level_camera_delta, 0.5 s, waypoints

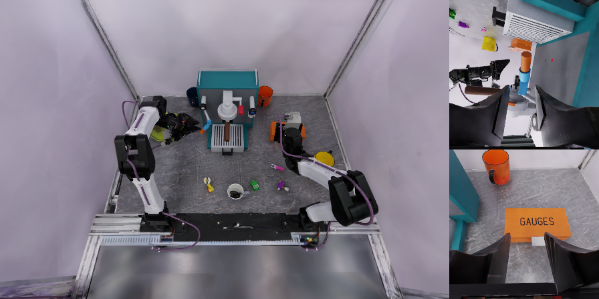R 272 806 565, 13 26 96, 99 -8 -11, 55. L -138 777 565, 74 67 6, -24 17 96, 38. Camera 951, -1 87 50, 100 1 0

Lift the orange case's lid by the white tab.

R522556476492497507501 L500500500500500500501
